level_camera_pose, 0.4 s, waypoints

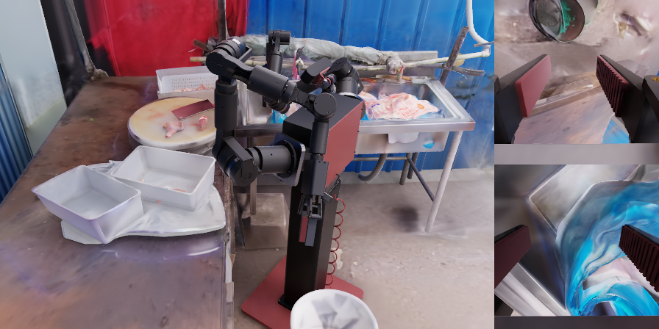R 118 1032 2078, 1 100 -2, 56 1 83, 86. L 161 841 866, -13 80 -58, 17 -56 -81, 48. Camera 1002, 0 56 83, 100 0 0
R530758769501600498556501583086 L540710467487580442517444419048

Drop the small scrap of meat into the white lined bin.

L489680456453563438494428431050
